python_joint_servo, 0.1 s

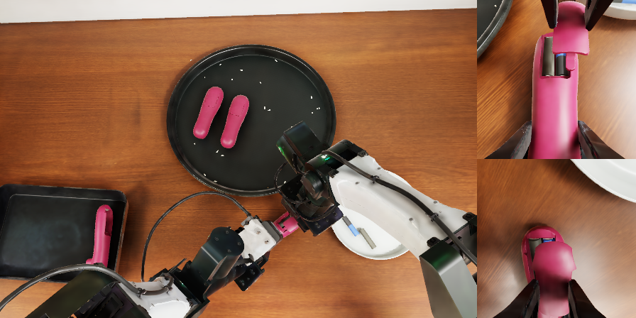R joints 33 103 66 -51 -10 88, 255 -50 61, -6 17 -98, -81 -58 -5, 21. L joints -43 90 12 38 4 6, 214 19 31, 49 -59 -65, -78 -63 -1, 30. Camera 29 37 925, 37 3 -93, 0 -100 -3
right.servo_j([0.570, 1.806, 1.146, -0.885, -0.167, 1.531])
right.gripper.move(0.021)
left.servo_j([-0.757, 1.570, 0.211, 0.657, 0.067, 0.110])
left.gripper.move(0.030)

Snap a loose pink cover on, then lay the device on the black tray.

right.servo_j([0.580, 1.800, 1.132, -0.887, -0.161, 1.532])
right.gripper.move(0.008)
left.servo_j([-0.757, 1.568, 0.210, 0.657, 0.067, 0.110])
left.gripper.move(0.018)
